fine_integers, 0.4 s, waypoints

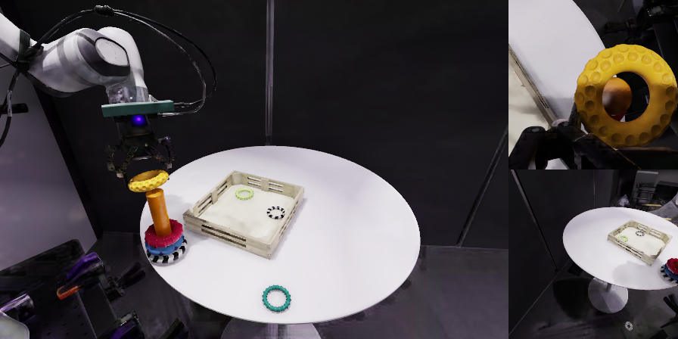R 360 60 208, -15 -42 -89, -97 25 4, 84. Camera 185 -486 528, 61 63 -48, 72 -69 -1
36006,5956,20823,16782,-21484,3466,8425

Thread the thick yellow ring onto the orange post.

36663,5476,20755,16522,-21748,3952,8303
